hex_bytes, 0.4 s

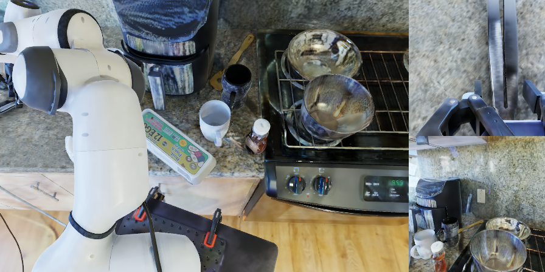R -634 805 542, -45 82 -36, -62 0 78, 53. Camera 798, 0 89 45, 100 0 0

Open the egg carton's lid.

7FD807804800800800658
